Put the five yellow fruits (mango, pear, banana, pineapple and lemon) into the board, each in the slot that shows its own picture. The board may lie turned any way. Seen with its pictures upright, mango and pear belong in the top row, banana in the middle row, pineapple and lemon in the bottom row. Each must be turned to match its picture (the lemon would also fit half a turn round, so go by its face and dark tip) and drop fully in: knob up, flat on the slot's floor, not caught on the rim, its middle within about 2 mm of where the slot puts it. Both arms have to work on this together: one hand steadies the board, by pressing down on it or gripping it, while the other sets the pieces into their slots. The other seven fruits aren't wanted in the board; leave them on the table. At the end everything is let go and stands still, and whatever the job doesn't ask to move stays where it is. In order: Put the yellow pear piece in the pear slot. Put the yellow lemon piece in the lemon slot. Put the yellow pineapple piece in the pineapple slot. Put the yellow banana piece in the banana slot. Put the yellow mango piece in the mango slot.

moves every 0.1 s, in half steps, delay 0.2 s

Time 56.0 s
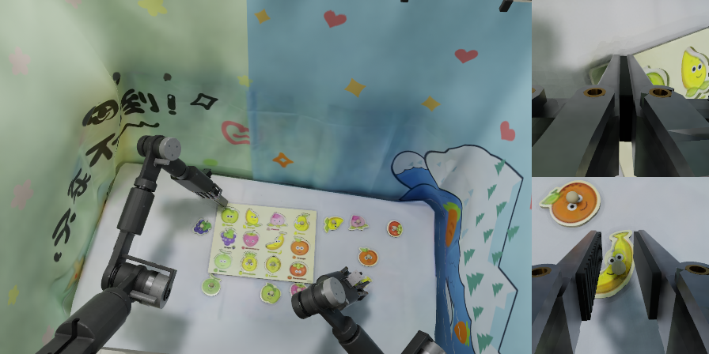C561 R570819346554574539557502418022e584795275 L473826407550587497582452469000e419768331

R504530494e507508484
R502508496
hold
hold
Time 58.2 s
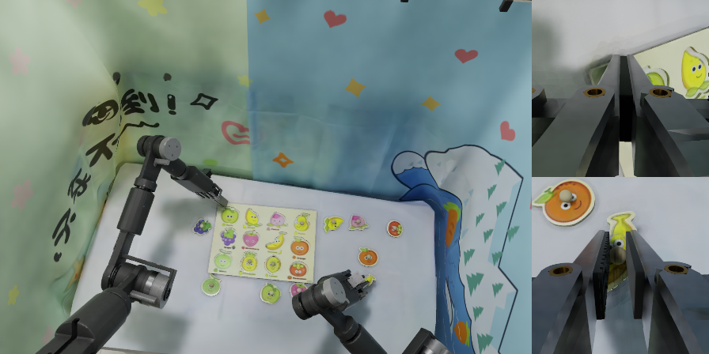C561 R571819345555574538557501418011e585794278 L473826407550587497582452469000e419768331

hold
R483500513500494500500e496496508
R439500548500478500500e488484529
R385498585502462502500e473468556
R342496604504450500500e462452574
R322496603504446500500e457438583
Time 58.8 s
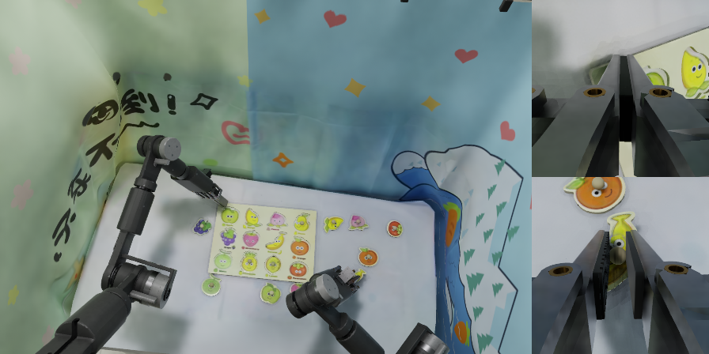C561 R558820354547575546569501428011e582790284 L473826407550587497582452469000e419768331

R325496589502448500500e455432581
R348496571500456498500e456432571
R387496551500468498500e463440554
R434496530502482498500e478460533
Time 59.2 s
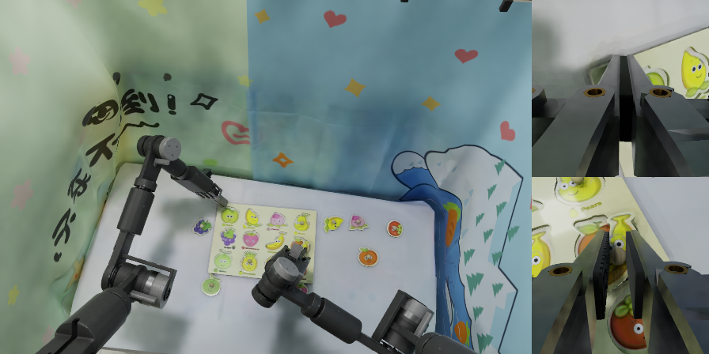C561 R522822372526575560591502458011e575780297 L473826407550587497582452469000e419768331

R475496514502494498500e489482513
R494496504
hold
hold
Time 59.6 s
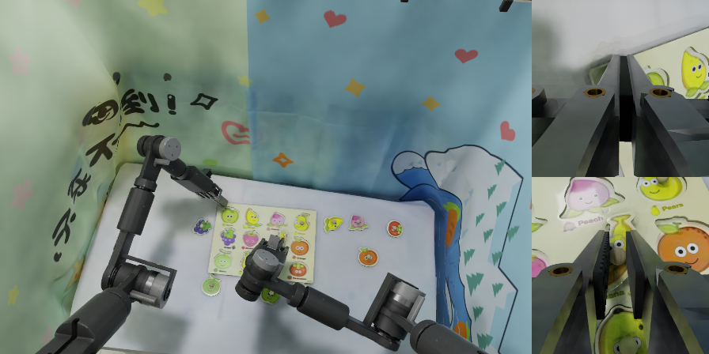C561 R514821376522574563594501466011e571773303 L473826407550587497582452469000e419768331

hold
R502504502e504498504
R504514506e511494513
R504514508e511492515
R504506508e506496508
R502502504
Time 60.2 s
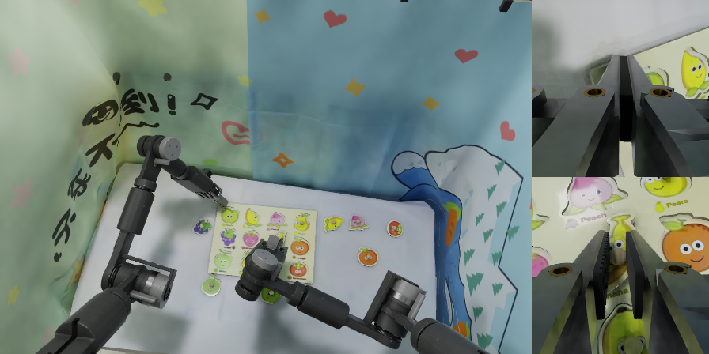C561 R514823376522575563594501466011e572773304 L473826407550587497582452469000e419768331

hold
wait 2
R502504500e504500502
R502514498e508500506
R504516500e508498506
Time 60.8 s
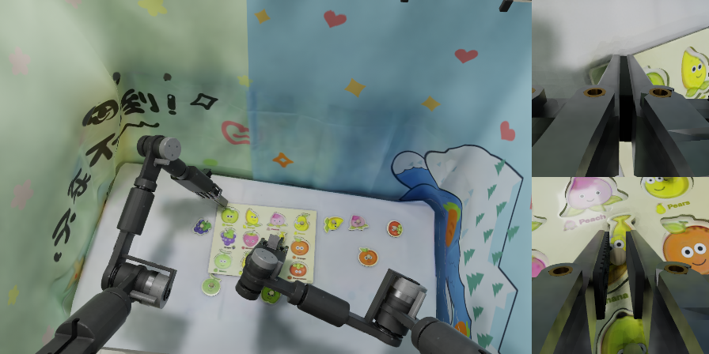C561 R514823377522575563594501466011e572772305 L473826407550587497582452469000e419768331

R504508502e506500504
R502502500
R500500500
hold
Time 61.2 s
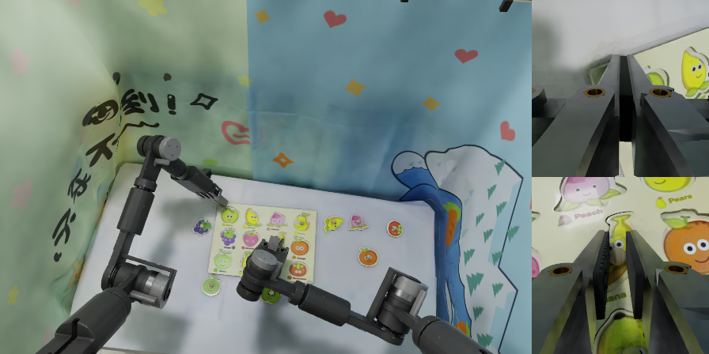C561 R514825377522574563594501466011e573772306 L473826407550587497582452469000e419768331

hold
R500500500500500500513
R500500500500498500513
R500500500500500500511
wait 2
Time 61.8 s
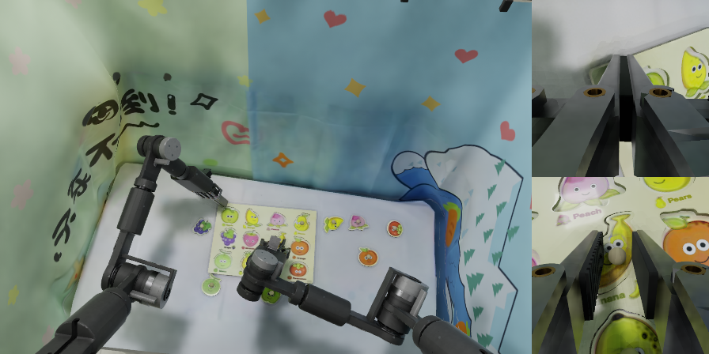C561 R514825377522574563594501466022e573772306 L473826407550587497582452469000e419768331

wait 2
R500470500
R500440500
R496456502
R496486502
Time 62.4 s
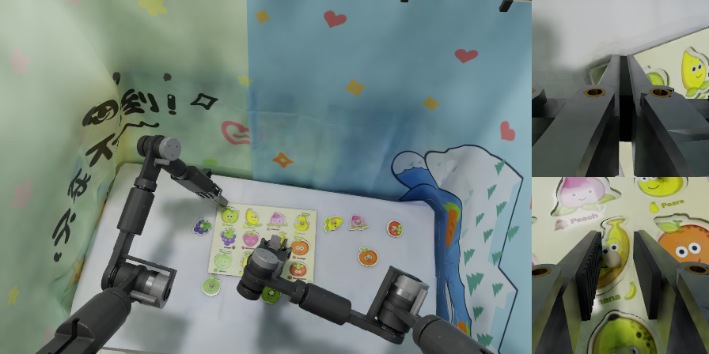C561 R515820377523575563594500465022e573771307 L473826407550587497582452469000e419768331

hold
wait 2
R504498504e502502500
R511494511496504502500e502504498
R521490523490510507500e498506496
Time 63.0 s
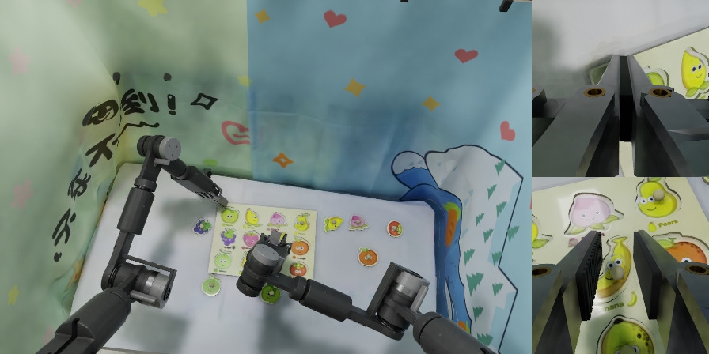C561 R515817378522574563594501466022e573769308 L473826407550587497582452469000e419768331

R538486532489514509500e498508494
R554488539485518511500e500510492
R571494542483522513500e498510492
R585500541481524513500e500510492
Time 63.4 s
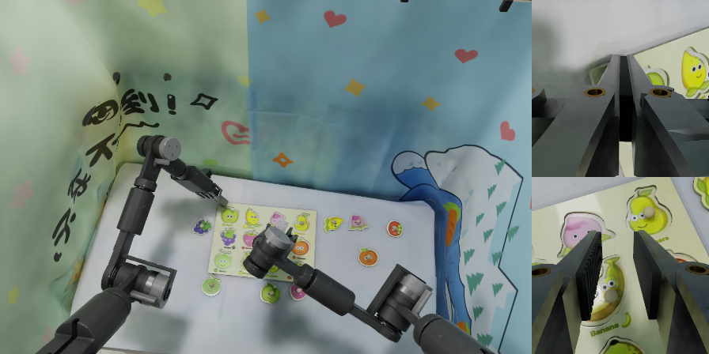C561 R522814384523580555591503458022e572770307 L473826407550587497582452469000e419768331

R596508534481524511500e500510494
R602516528481524511500e502510494
R599522518483522511500e504510496
R589522511485518509500e504508496
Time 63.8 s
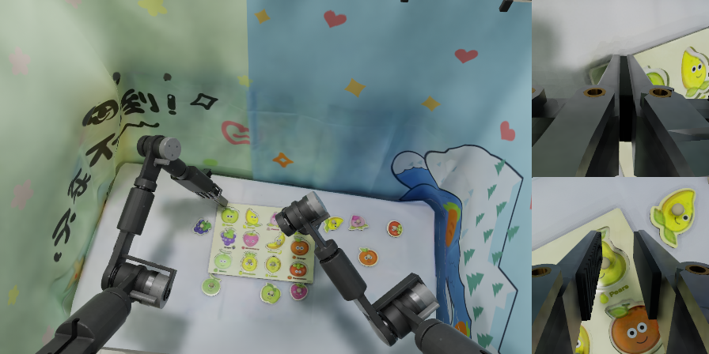C561 R541815392524589540582503443022e572772306 L473826407550587497582452469000e419768331

R570520504488514507500e502506498
R542514501494510504500e502504500
R516506499e502500500
hold
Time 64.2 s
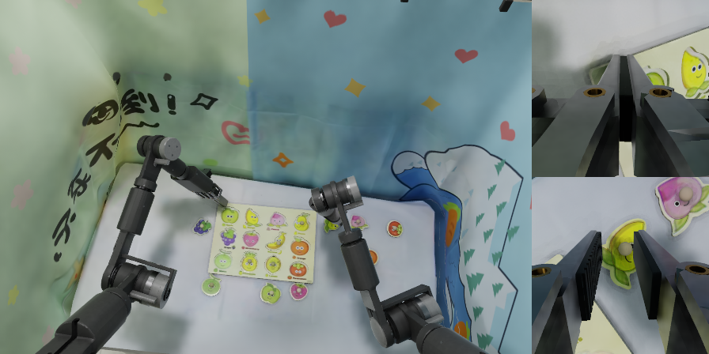C561 R555819393523593530576502435022e572773305 L473826407550587497582452469000e419768331

hold
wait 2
R500518502e504504498
R500548502e509512491
R504558498e511516489
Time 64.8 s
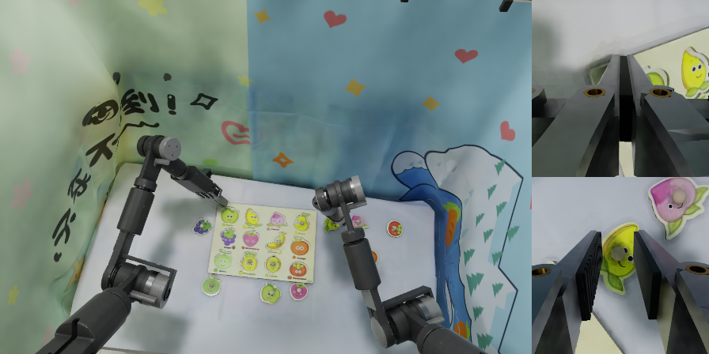C561 R556820394523593530576502435022e573774305 L473826407550587497582452469000e419768331

R504534496e506508494
R502510498
hold
hold
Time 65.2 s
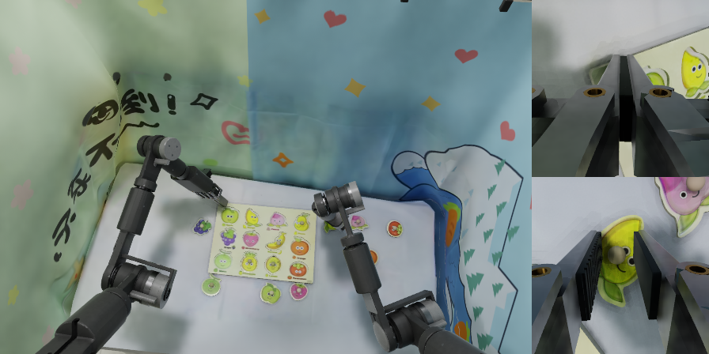C561 R556827394523593530576502435022e574776303 L473826407550587497582452469000e419768331

hold
R500500500500500500485
R500500500500500500485
R500500500500500500490
hold
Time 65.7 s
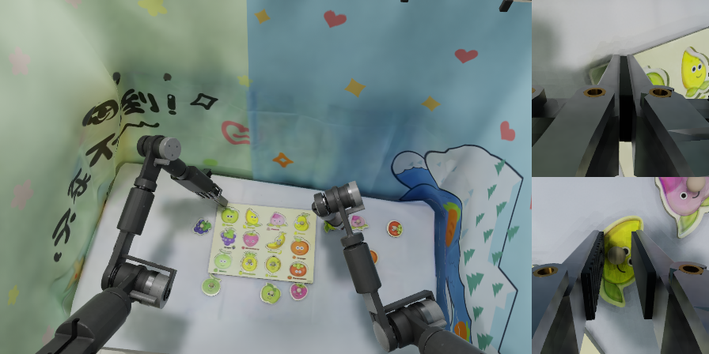C561 R556827394523592530576502435011e574776303 L473826407550587497582452469000e419768331

hold
hold
R500450500
R500402498
R498426508e512472533
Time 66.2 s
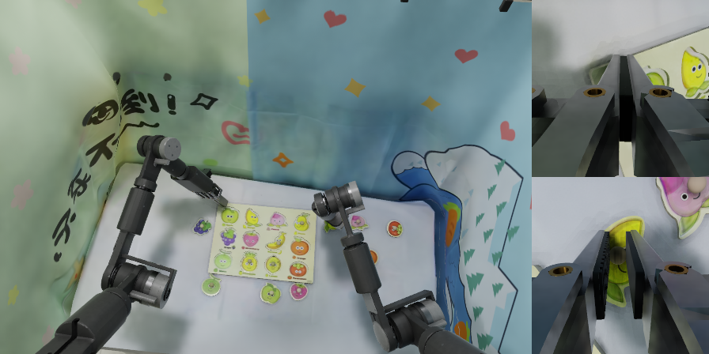C561 R557825392524593528575500434011e575775305 L473826407550587497582452469000e419768331

R496474508e515488521
R506496504
hold
hold
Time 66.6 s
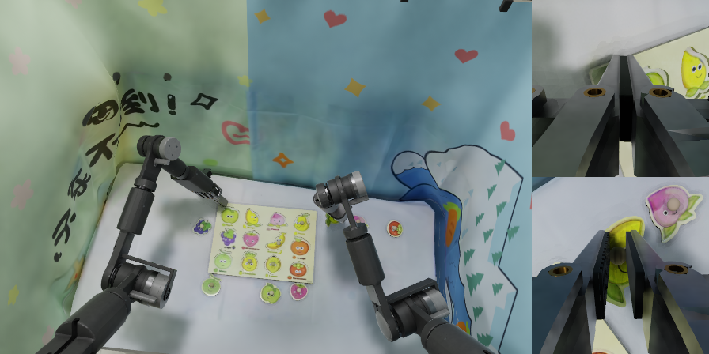C561 R556815393523593530576502435011e575772308 L473826407550587497582452469000e419768331

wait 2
R494500502498496500500e498496502
R478502507498486500500e498494506
R457504515498472500500e500490508
R437504518496458500500e501486512
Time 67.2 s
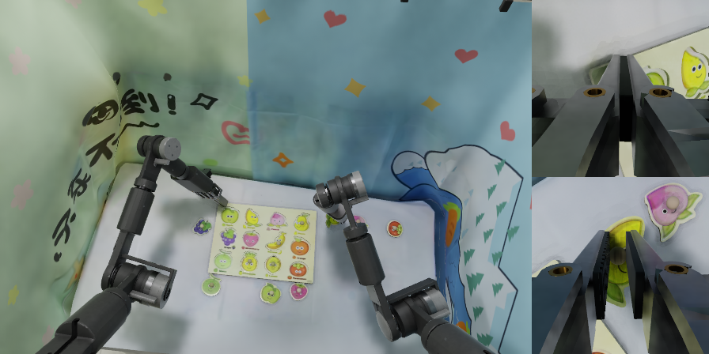C561 R554816393522593529579501438011e576771309 L473826407550587497582452469000e419768331

R421506521496448500500e501482516
R411506519496442500500e501480518
R403508514496436500500e501476520
R396508510498434500500e501474522
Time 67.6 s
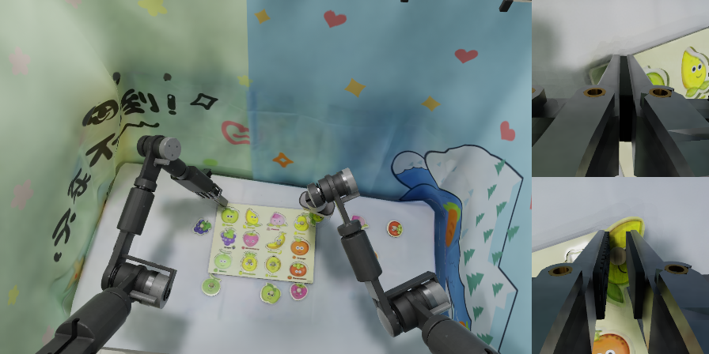C561 R538818397510594532596500472011e576768311 L473826407550587497582452469000e419768331

R398508504498432500500e501472522
R402506500500432500500e499472522
R408506498502438502500e501472520
R416506495502442502500e501470520
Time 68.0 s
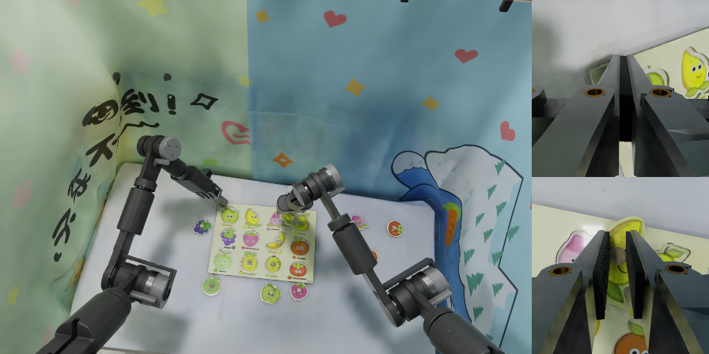C561 R516820398492594532597500524011e576763316 L473826407550587497582452469000e419768331

R428504494502446502500e501470520
R440502496504454502500e501474516
R452502497504462502500e501478514
R462502496504470502500e501482512
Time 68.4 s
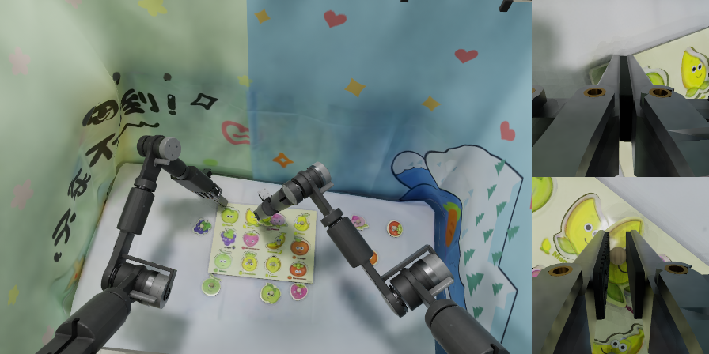C561 R499821397478593528580501560011e577758319 L473826407550587497582452469000e419768331

R474500500502480502500e500486508
R486500501502488500500e500492504
R494498500e500496502
hold
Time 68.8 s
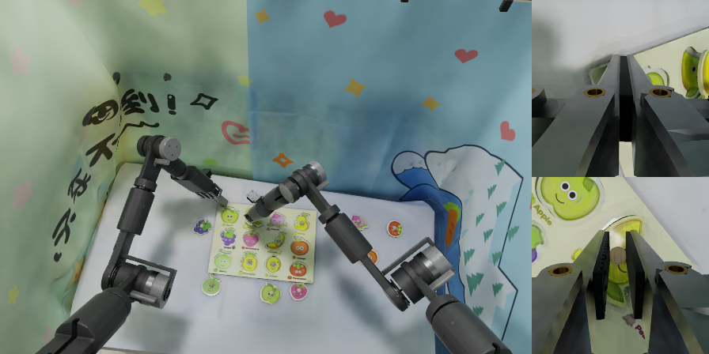C561 R493821397472593525569501573011e577755321 L473826407550587497582452469000e419768331

hold
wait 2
R500506500e498504498
R500518502e492508493
R498520502e489510491
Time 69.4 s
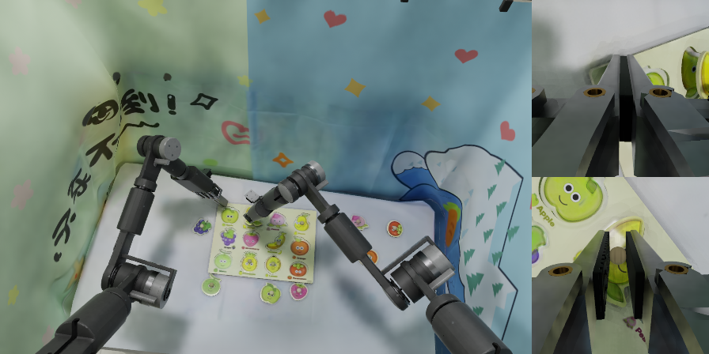C561 R493821397472593526568500573011e576755321 L473826407550587497582452469000e419768331

R498512498e494504494
R498502496
hold
hold
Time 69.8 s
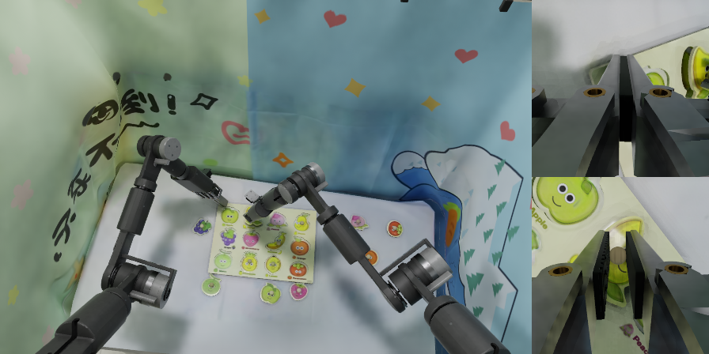C561 R493823398472593526568500573011e575756320 L473826407550587497582452469000e419768331

hold
R502506500e500502498
R502516496500502500500e502510496
R502518494e504510494
R502510494e502506496
hold
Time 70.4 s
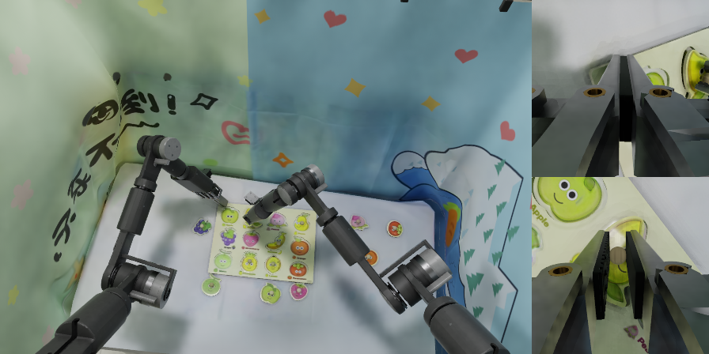C561 R492825397472592526568500573011e575756320 L473826407550587497582452469000e419768331

hold
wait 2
R502500502e502496504
R506498508e511490509
R509498509e513488511
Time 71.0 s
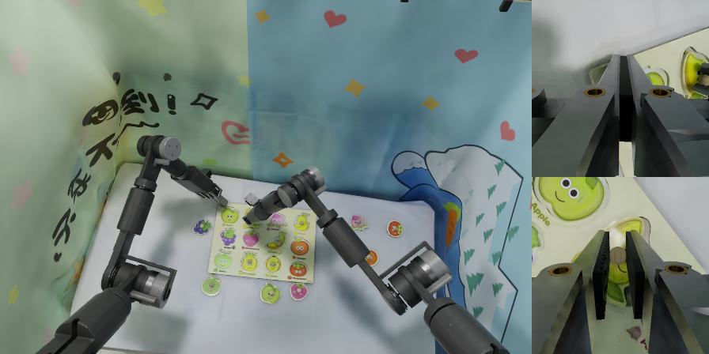C561 R492825396472592526568500573011e576757320 L473826407550587497582452469000e419768331

R506498506e508494507
R504498504
hold
hold
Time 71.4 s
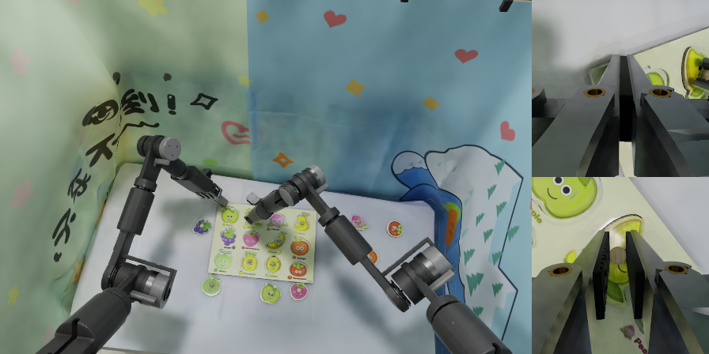C561 R493825397472592526568500573011e577756321 L473826407550587497582452469000e419768331

hold
R500500500500502500513
R500500500500502500513
R498500500500500500510
hold
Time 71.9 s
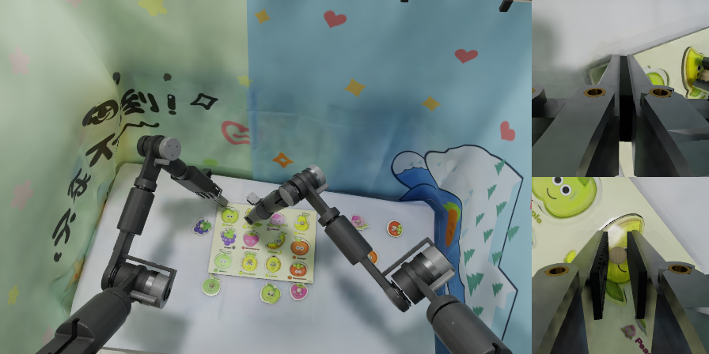C561 R494825397472592526569500572020e577756321 L473826407550587497582452469000e419768331

hold
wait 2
R500470500
R500440500
R500456504
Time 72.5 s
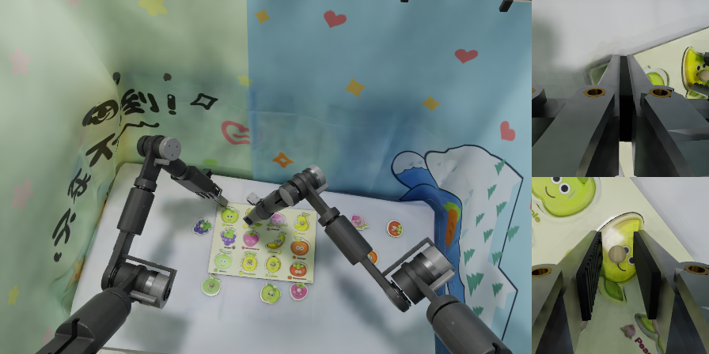C561 R494824396473593525569500572022e577755321 L473826407550587497582452469000e419768331

R500486504
hold
hold
hold
